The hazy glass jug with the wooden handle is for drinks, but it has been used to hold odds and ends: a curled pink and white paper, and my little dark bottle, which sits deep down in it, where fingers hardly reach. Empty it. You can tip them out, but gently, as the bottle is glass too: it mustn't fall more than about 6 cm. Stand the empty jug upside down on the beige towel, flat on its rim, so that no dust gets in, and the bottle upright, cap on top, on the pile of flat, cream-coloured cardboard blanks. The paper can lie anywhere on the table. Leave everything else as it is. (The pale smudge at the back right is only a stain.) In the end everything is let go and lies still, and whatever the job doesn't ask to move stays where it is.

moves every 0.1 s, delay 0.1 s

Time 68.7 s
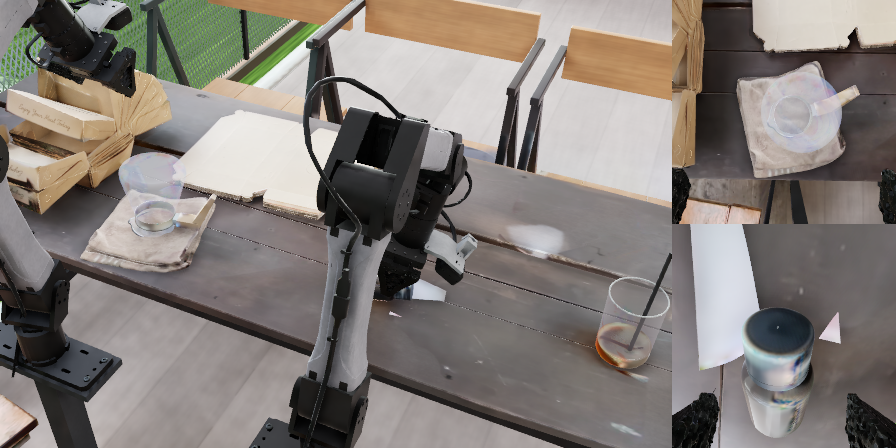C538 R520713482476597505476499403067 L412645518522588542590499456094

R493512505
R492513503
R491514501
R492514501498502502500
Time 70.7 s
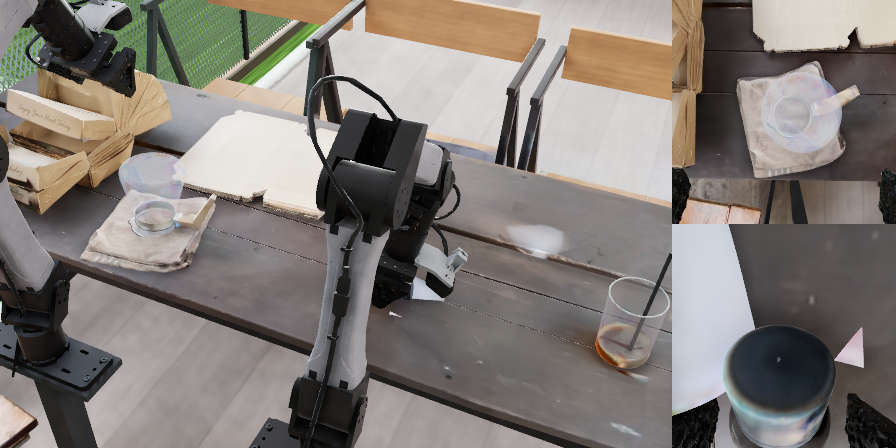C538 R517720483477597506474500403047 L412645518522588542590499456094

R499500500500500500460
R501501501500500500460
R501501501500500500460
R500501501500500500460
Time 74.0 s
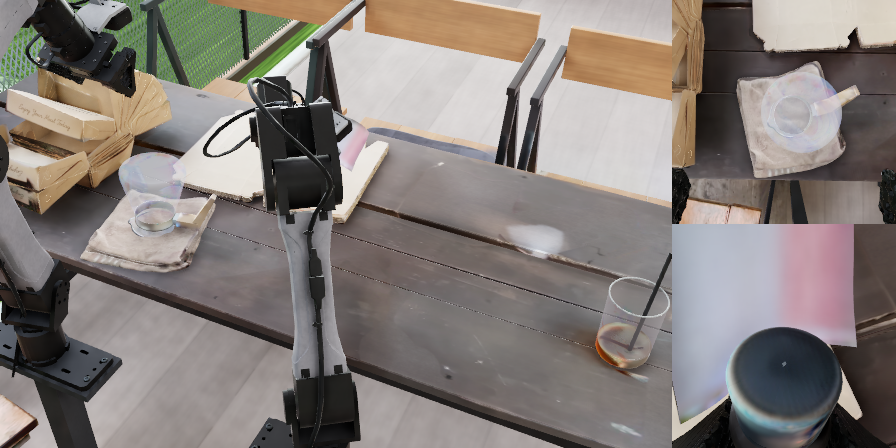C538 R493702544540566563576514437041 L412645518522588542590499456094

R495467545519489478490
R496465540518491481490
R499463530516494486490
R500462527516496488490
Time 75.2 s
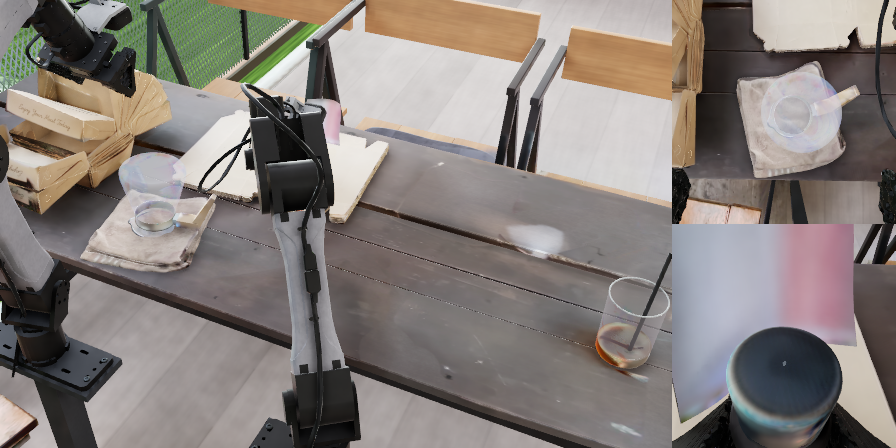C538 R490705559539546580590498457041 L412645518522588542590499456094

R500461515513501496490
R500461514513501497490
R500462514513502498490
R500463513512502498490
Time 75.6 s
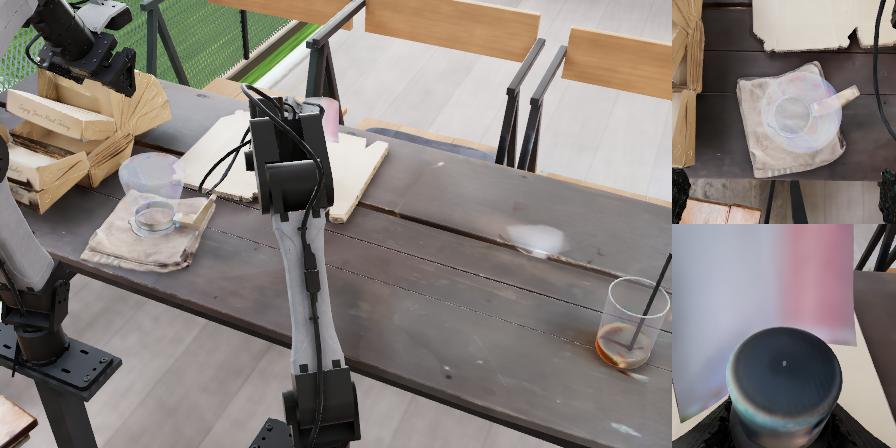C538 R490704560539545581591497458041 L412645518522588542590499456094

R500466511511502498490
R501475507508502499490
R502485503505501499490
R502491501
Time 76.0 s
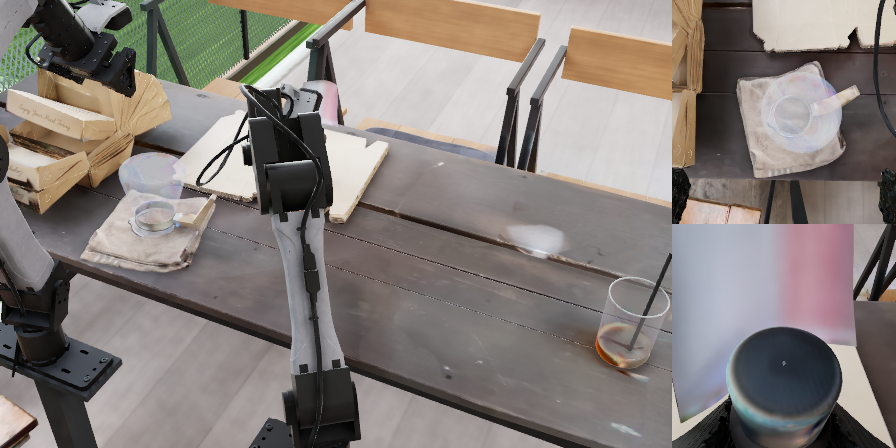C538 R490697563541537583590499456041 L412645518522588542590499456094

R501494500
R501496500
R500497499
R500497499
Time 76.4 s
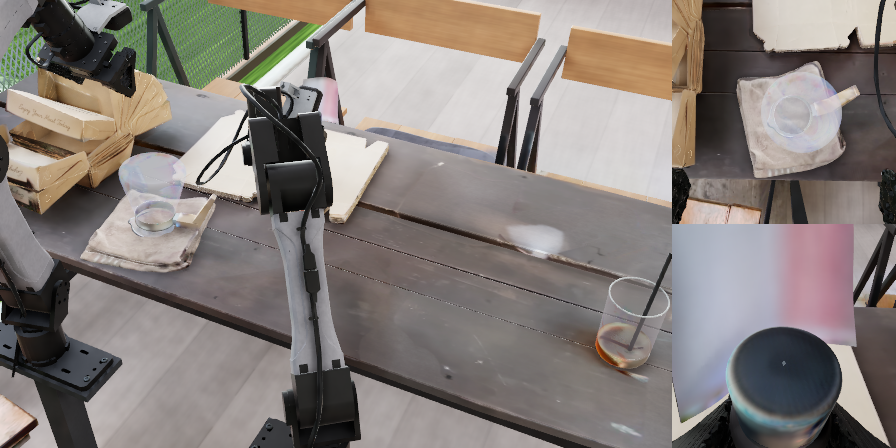C538 R490696563541536584590499456041 L412645518522588542590499456094

R500497499
R500497499
R500498499
R500498499
R500497499
R500498499
R500498499
R500498499
R500498499
R503495488495504506490
R506492477490507512490
R509491468486510517490
R510492464485512520490
R508498463483513522490
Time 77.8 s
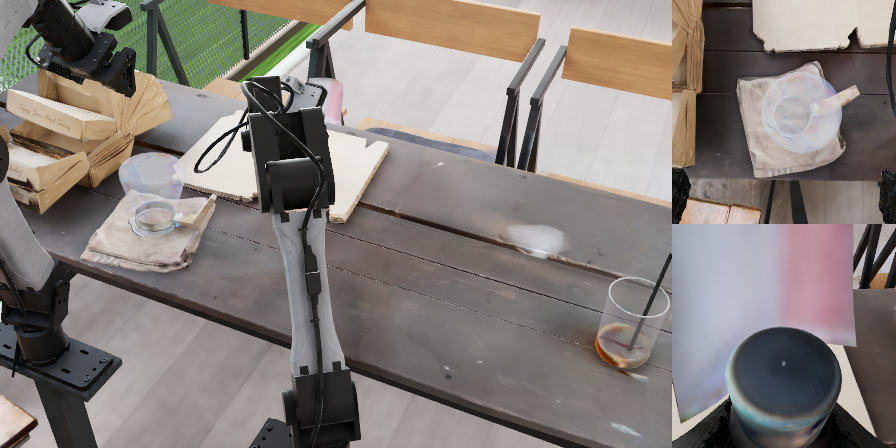C538 R491692556542547578587505450041 L412645518522588542590499456094

R510507460481513523490
R512515457479514523490
R512518454478514523490
R511518454478514523490
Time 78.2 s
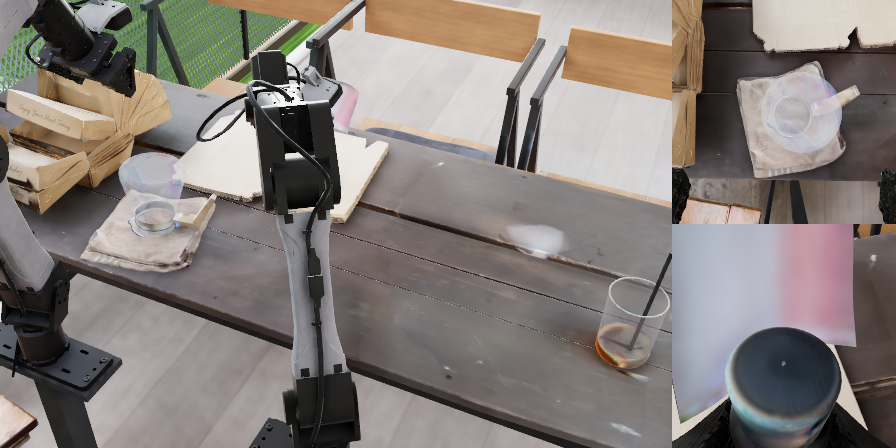C538 R493690547539565565578514439041 L412645518522588542590499456094

R509516453478514523490
R508515452478514523490
R507515451478514523490
R506517450478513523490
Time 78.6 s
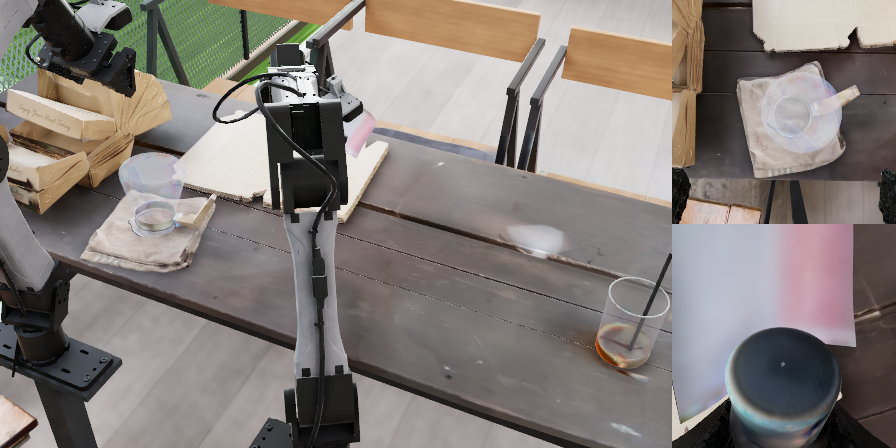C538 R497693537531582548566518427041 L412645518522588542590499456094

R505518449478513523490
R504518449478513523490
R503517449478514523490
R502518449477514523490
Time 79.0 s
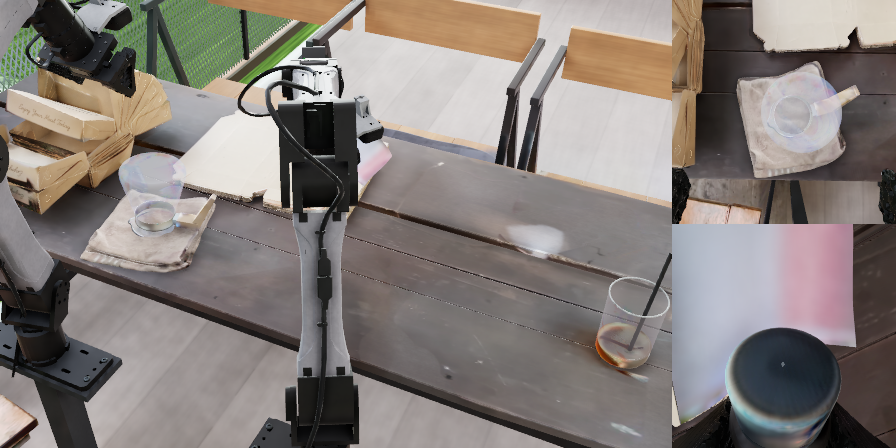C538 R500697526518593532554518418041 L412645518522588542590499456094

R501518448477514524490
R500519447476513524490
R499521446476513524490
R497524444475513524490
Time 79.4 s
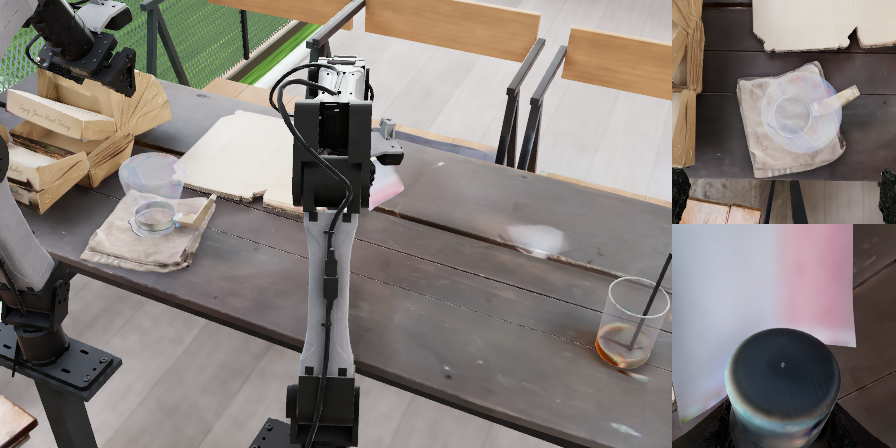C538 R504700517502598519540516410041 L412645518522588542590499456094

R495527442474512524490
R493528447476511522490
R492529453478509519490
R489530462482507515490
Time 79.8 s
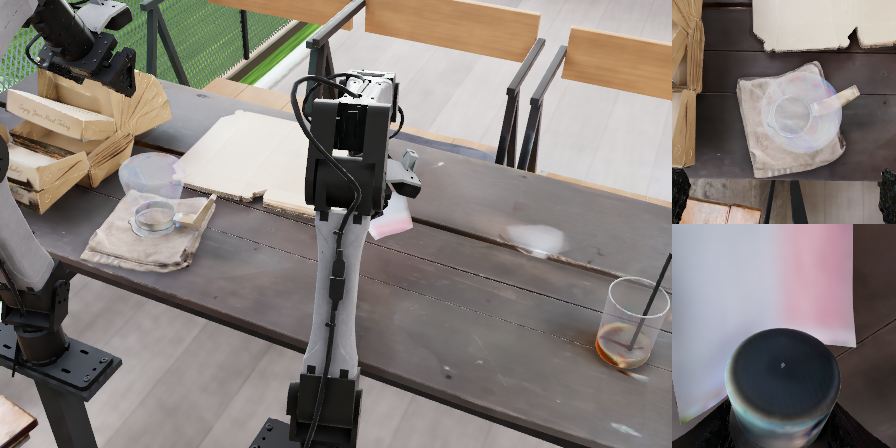C538 R506705509489599508530511405041 L412645518522588542590499456094

R488529468484505512490
R488529474486504510490
R490522480488504508490
R492523482489504507490
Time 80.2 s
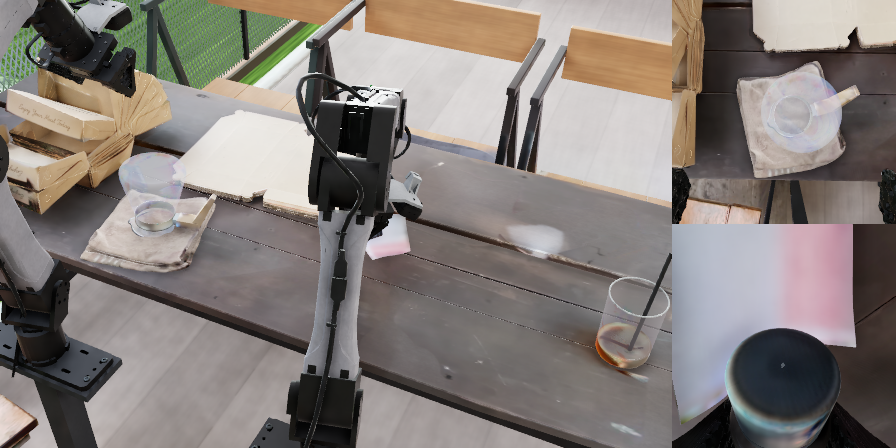C538 R505710504483598503527507404041 L412645518522588542590499456094

R493524481488504507490
R493527479488503507490
R493527479487503507490
R493528479487503507490
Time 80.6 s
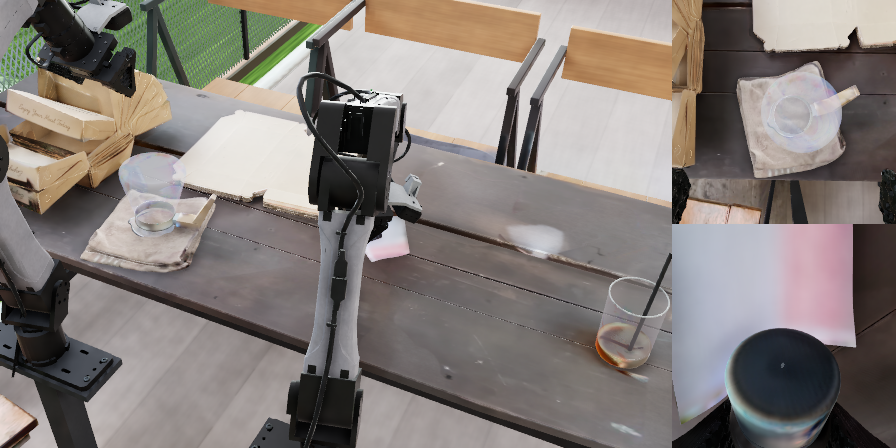C538 R505712505482598504527509404041 L412645518522588542590499456094

R493528480487503507490
R492529479487503507490
R492527478486503507490
R492526477486503507490
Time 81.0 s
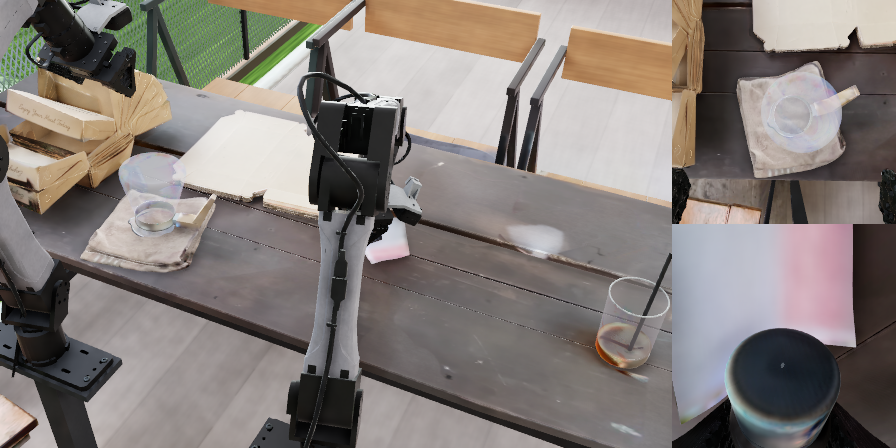C538 R505713505482598505527510404041 L412645518522588542590499456094

R493524477486503507490
R492524477486503507490
R492524477486503507490
R493521478486503506490
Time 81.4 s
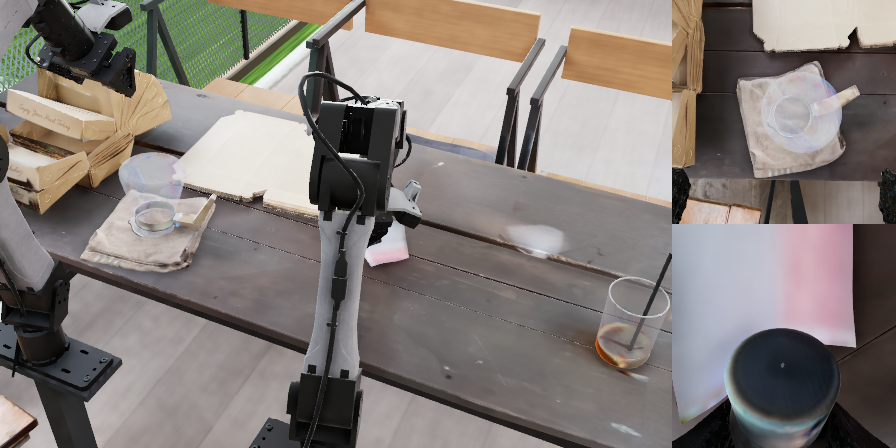C538 R505715505481598504526509404041 L412645518522588542590499456094

R494513481489502504490
R496504486493501502490
R497502488494501501490
R499502491495501501490
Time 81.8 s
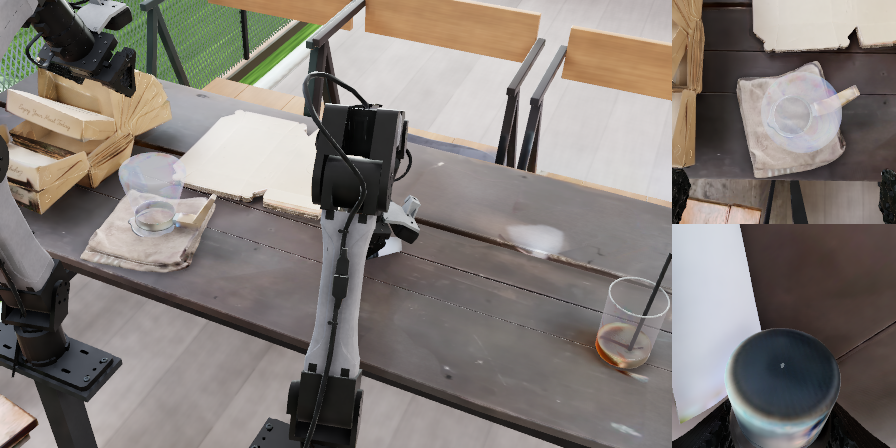C538 R503719502477597497524503403041 L412645518522588542590499456094

R499502494497500500490
R500502496
R500503497
R501502497
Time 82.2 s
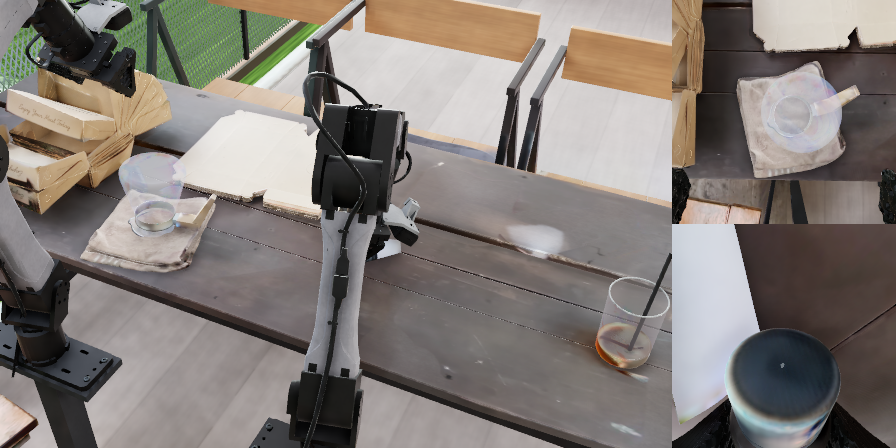C538 R503719500476597495524501403041 L412645518522588542590499456094

R501502497
R500502498
R501502498
R500502498
R500502498
R500502498
R500502498
R500502498
R500501498
R500502498
R500501498
R500501498
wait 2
R500501499499500500520
R500501499499500500520
R500501499499500500518
R502494508504500499500
R503491512506500499500
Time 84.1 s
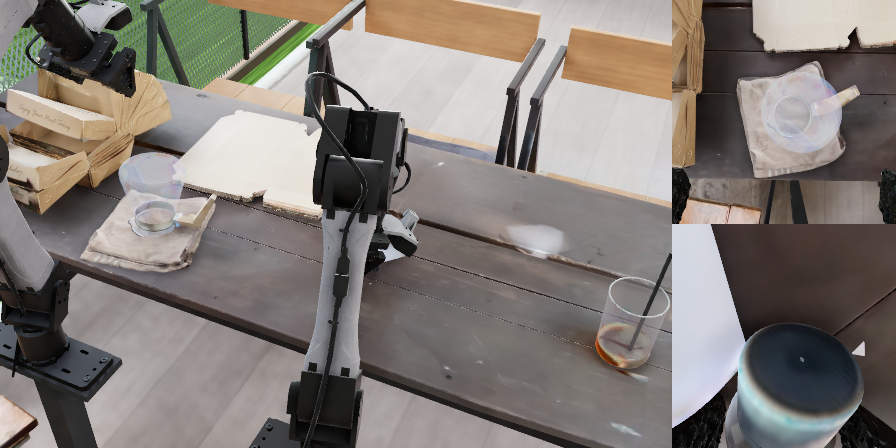C538 R502722497475596489524495403060 L412645518522588542590499456094

R503491512506500499500
R498491511505500502500
R495491510504500505500
R493492509504500507500
R490493506502500509500
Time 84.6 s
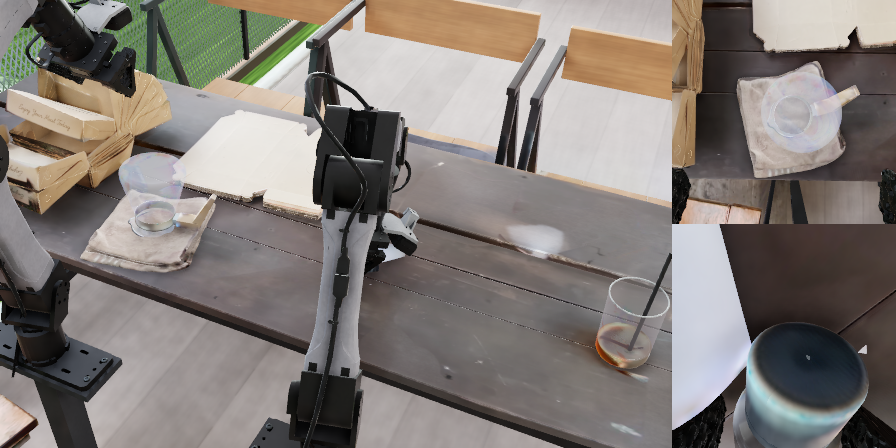C538 R502721498475596490524496403060 L412645518522588542590499456094

R487495504501500510500
R486496503501500511500
R489497504501500510500
R491498504501499509500
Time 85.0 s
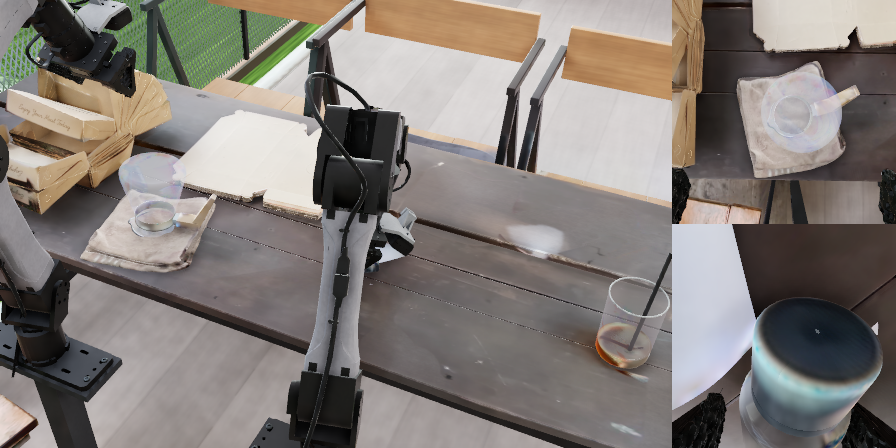C538 R500720497470595490523497403060 L412645518522588542590499456094

R494498505502499507500
R495498505502499506500
R496497505502499505500
R496497505502500505500
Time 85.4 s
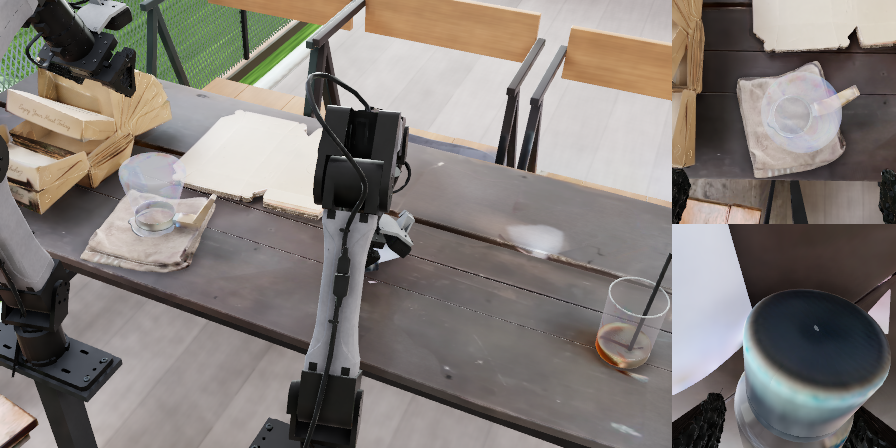C538 R499720497467594489523497403060 L412645518522588542590499456094

R497498504502500504500
R498499503
R499500502
hold
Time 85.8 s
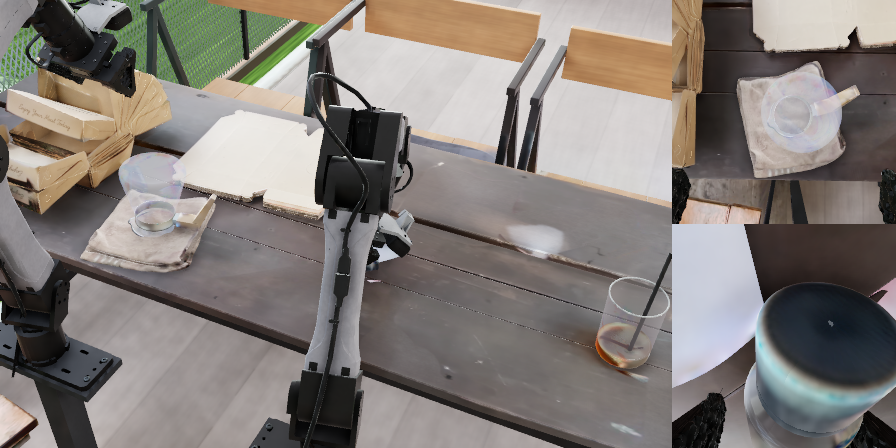C538 R498719498464593490524499403060 L412645518522588542590499456094

hold
hold
hold
R500500501500500499460
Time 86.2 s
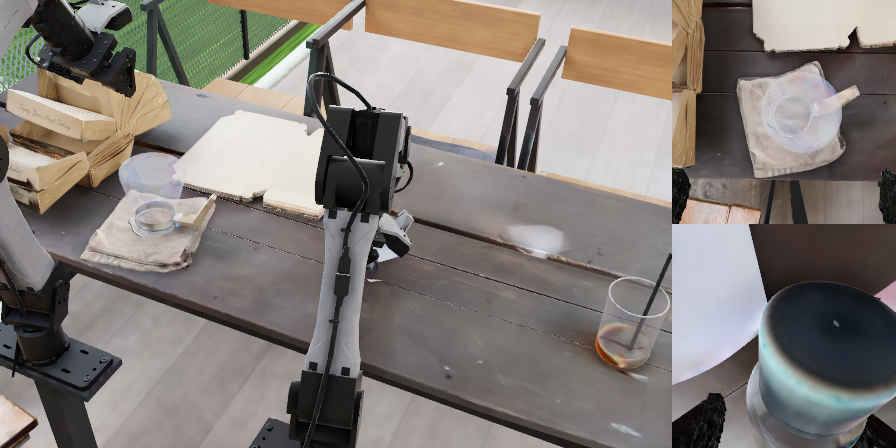C538 R498719498463592490524499403060 L412645518522588542590499456094

R500500501500500499460
R500500501500500499460
R500500500500500499460
R500500500500500499460
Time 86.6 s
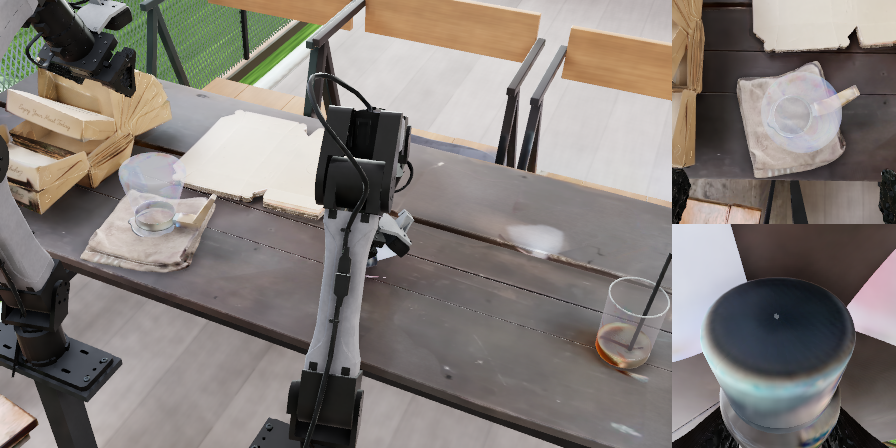C538 R498719498463592490524499403041 L412645518522588542590499456094

hold
R501485500
R501470500
R501458501501499498490
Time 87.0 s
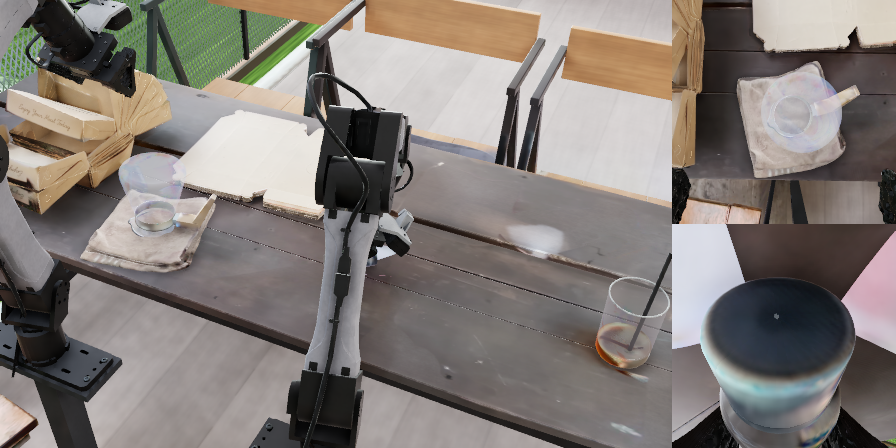C538 R498717499463593491524500403041 L412645518522588542590499456094

R500452500
R499453502503497494490
R498454505505496491490
R495459512509493487490
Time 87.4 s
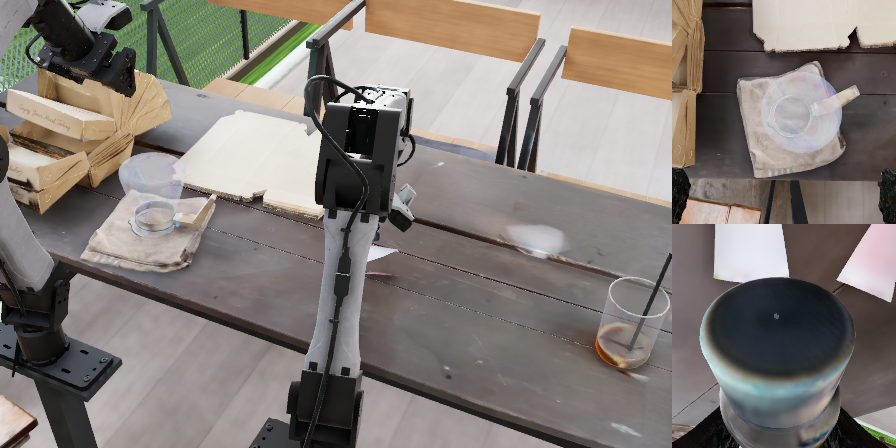C538 R499707503466594493525502403040 L412645518522588542590499456094

R494462519512491484490
R496466525515490481490
R499469528517490479490
R501474531518490478490
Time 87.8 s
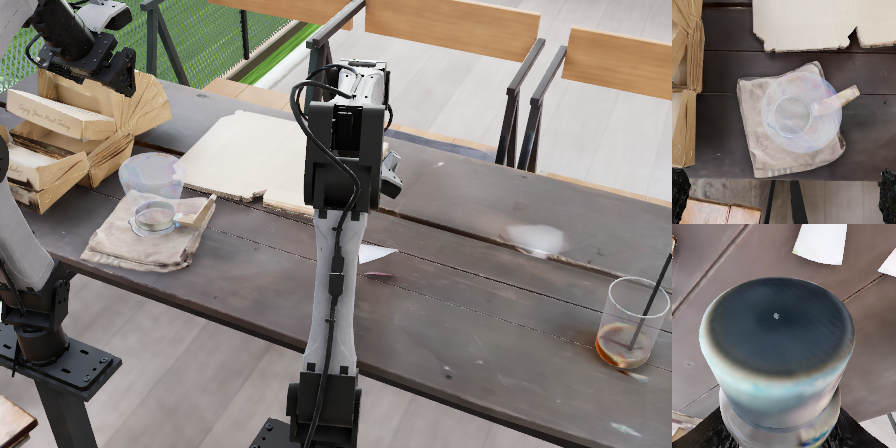C538 R495701510480598500536507407040 L412645518522588542590499456094

R503476536521490477490
R504477543523489477490
R504477546525488476490
R504476550526488476490
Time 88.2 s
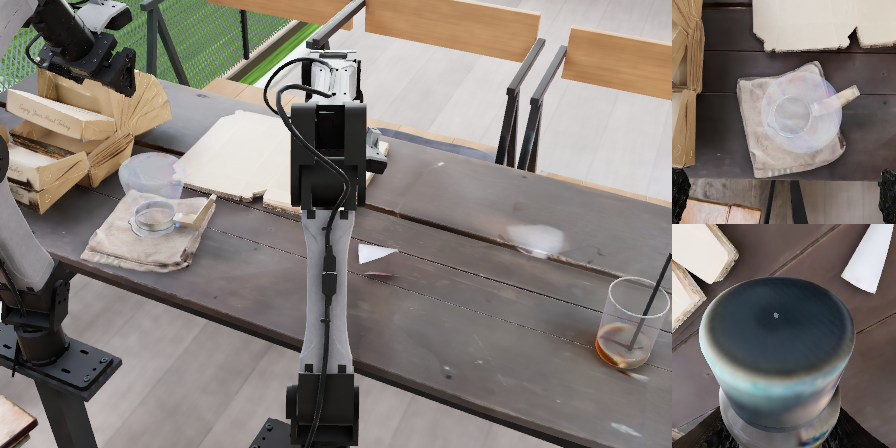C538 R493699517498599510548510413040 L412645518522588542590499456094

R504478551527488476490
R504479552527488476490
R505481552527488476490
R505483551526489476490
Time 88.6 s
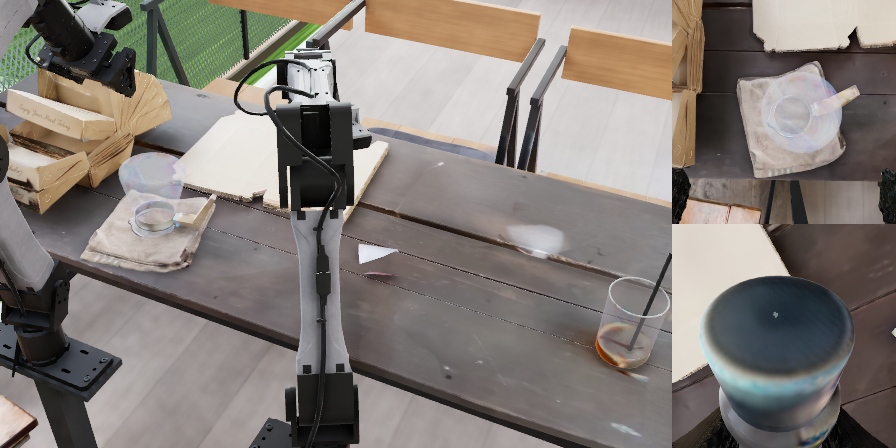C538 R492699528514595528562513423040 L412645518522588542590499456094

R504483551526489476490
R503483553527489476490
R502484553528489476490
R501485554528489476490
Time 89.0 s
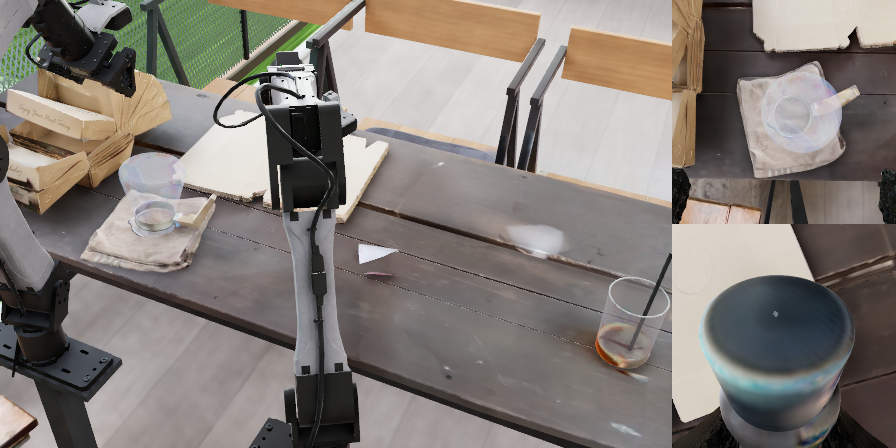C538 R491700538526585545574512434040 L412645518522588542590499456094

R501485555528489476490
R500483554528490477490
R500485549526491479490
R501485542523493482490
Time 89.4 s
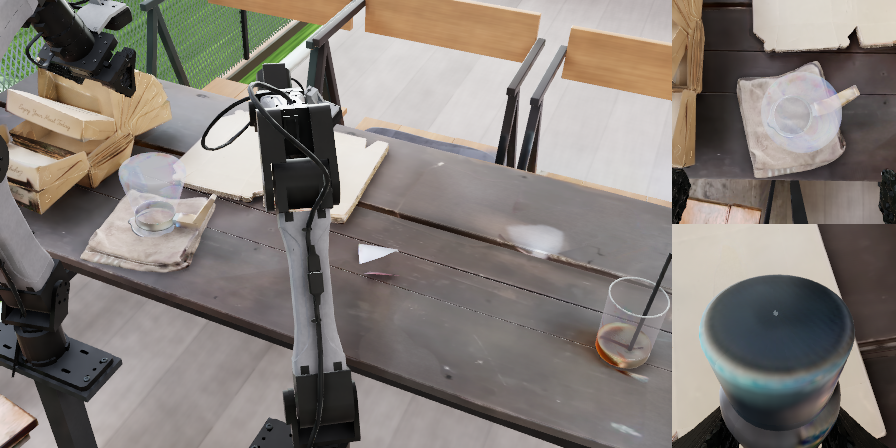C538 R490703549534571562584507446040 L412645518522588542590499456094

R501481533520496486490
R501478529519497489490
R501478526518498490490
R500481524517498491490
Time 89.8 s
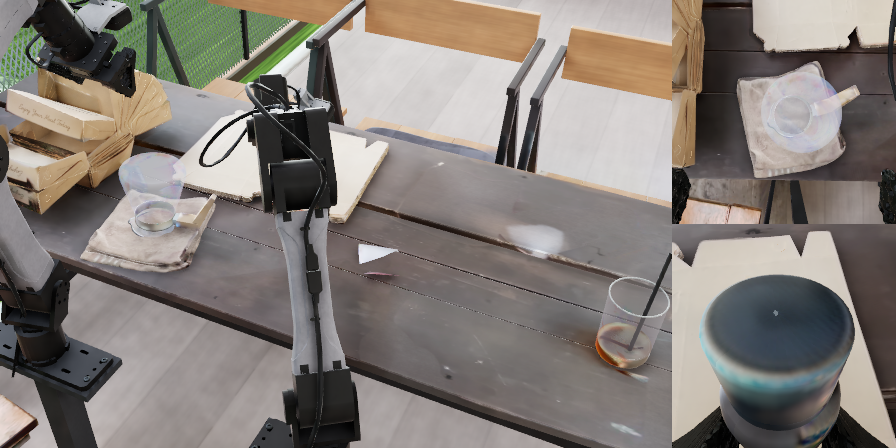C538 R490703554536563569588503452040 L412645518522588542590499456094

R499485521516499491490
R499487519515499492490
R499486519515499492490
R499483519515499492490
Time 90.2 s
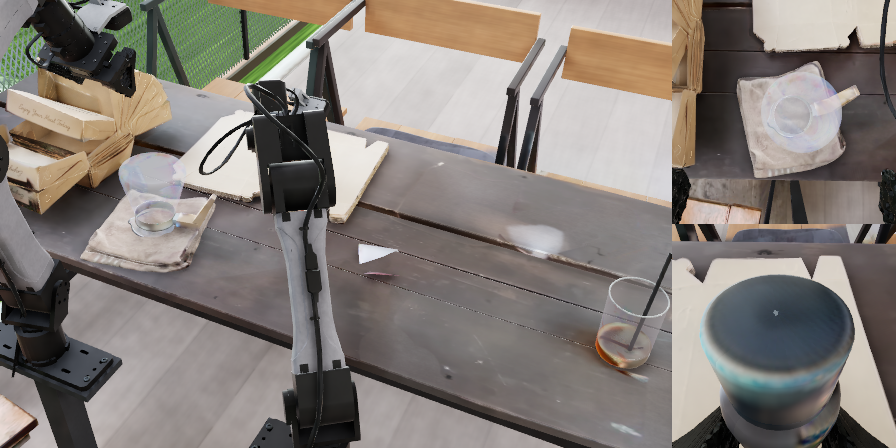C538 R490704558537557574590500456040 L412645518522588542590499456094

R500482516514500494490
R500481512512501496490
R500481510512502497490
R500482508511502498490
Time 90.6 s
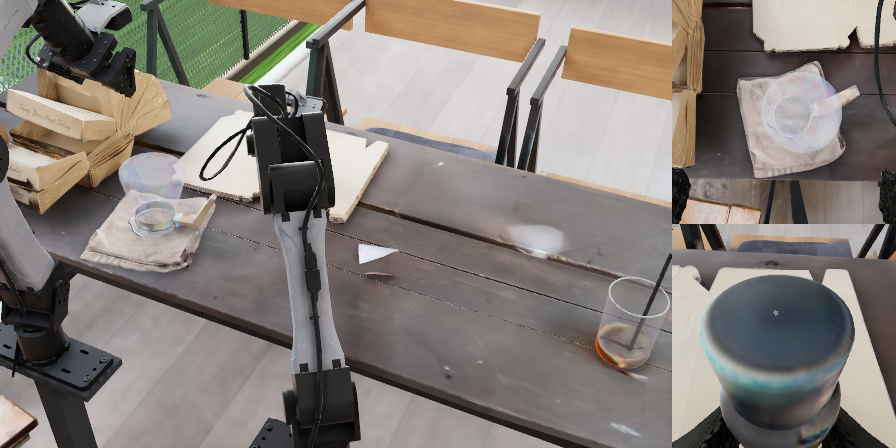C538 R490704561537553576591498458040 L412645518522588542590499456094

R500482508511502498490
R500483507510502498490
R500483507510502498490
R499483508509501499490
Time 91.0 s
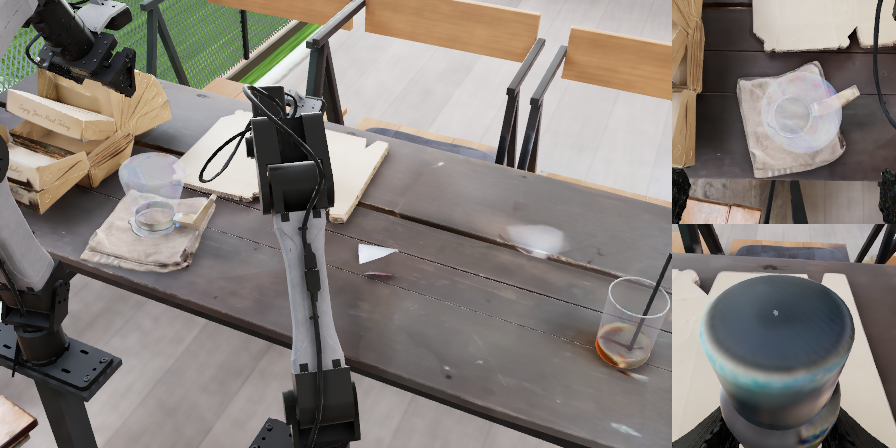C538 R490704561538551577590497457040 L412645518522588542590499456094

R500485507508501500490
R500488506506501501490
R500491504504500501490
R500495502
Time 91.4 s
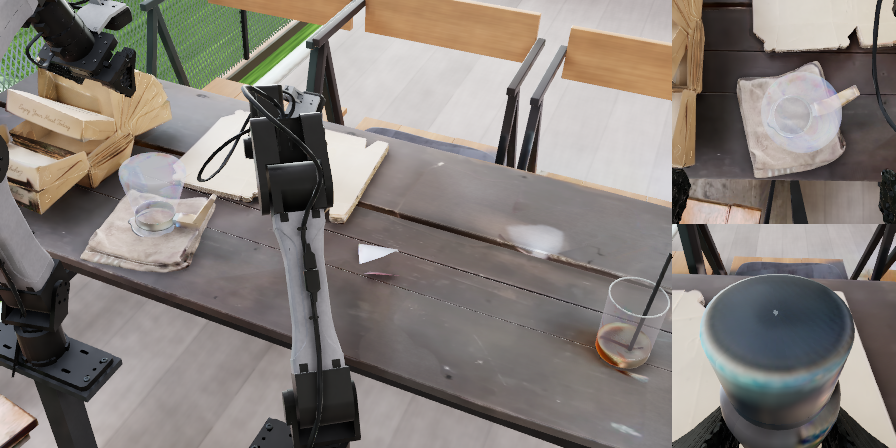C538 R490701563540545580590499456040 L412645518522588542590499456094

R500497501
hold
hold
hold
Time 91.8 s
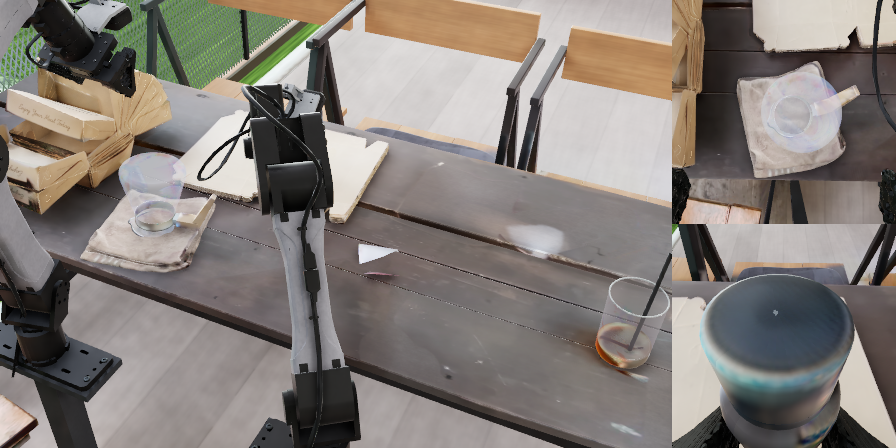C538 R490700563540544580590499456040 L412645518522588542590499456094

R500509500
R500519500
R500527500
R500533501499500501490
R500537501
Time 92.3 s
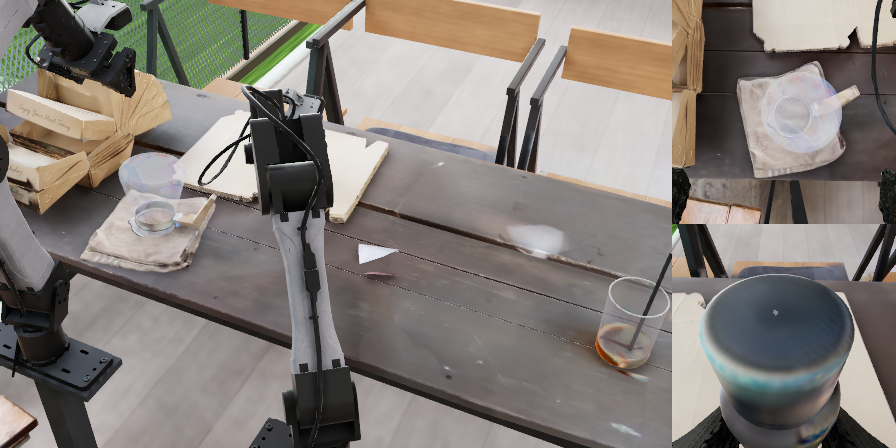C538 R490704563540544581590500456040 L412645518522588542590499456094

R500536501
R500527501
R499521502
R499517502
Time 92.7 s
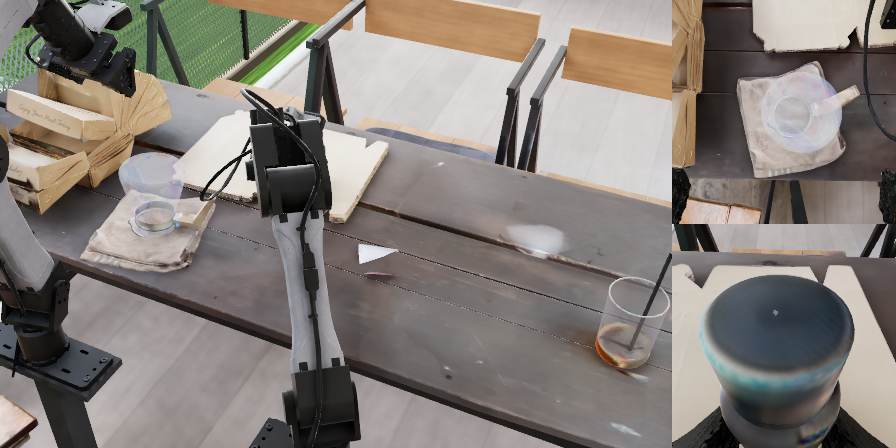C538 R490712562540545580590498456040 L412645518522588542590499456094

R499518501
R499519500
R500520500
R500520500
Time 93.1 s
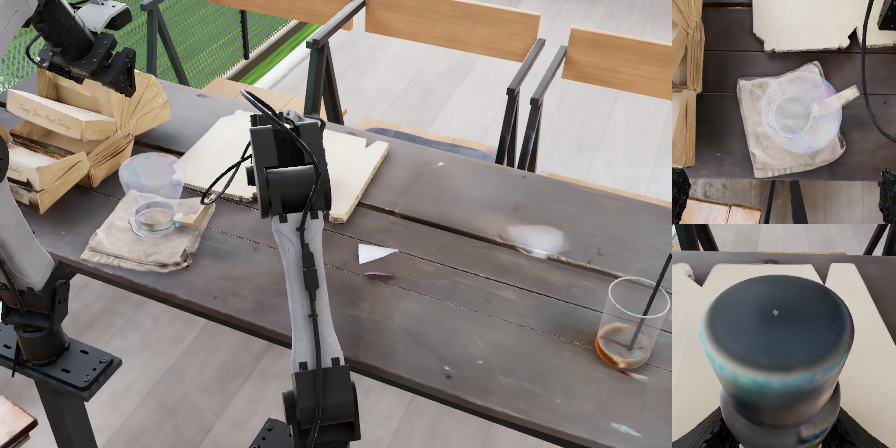C538 R490713563540544580590499456040 L412645518522588542590499456094

R500521500
R500521499
R500519499
R500516499
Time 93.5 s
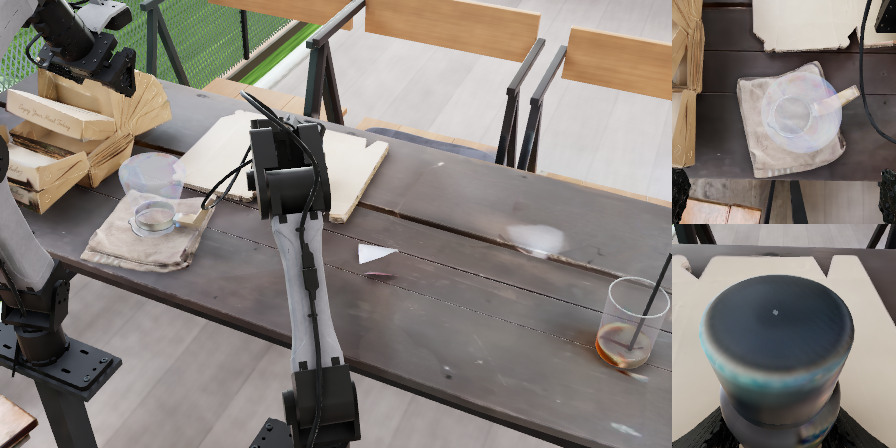C538 R490716563540544581590499456040 L412645518522588542590499456094

R499513500
R500513499
R500513499
R500513499
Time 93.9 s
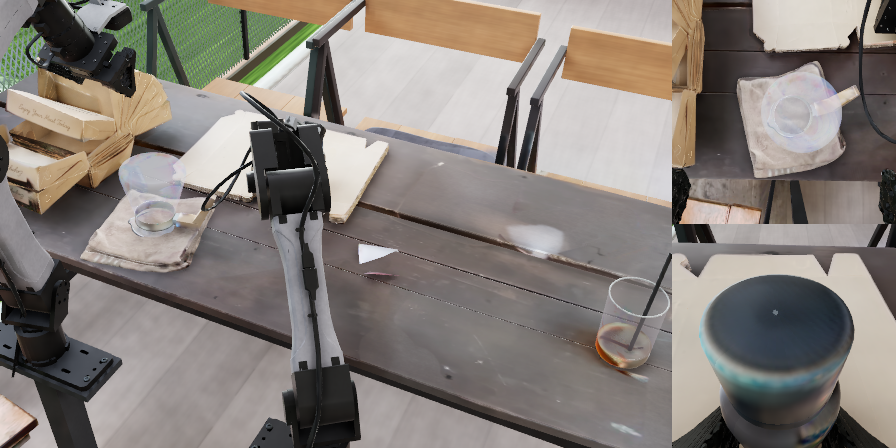C538 R490716563540543581590500456040 L412645518522588542590499456094

R500513498497500501490
R500512498496500501490
R499512497496500501490
R499512497496499501490
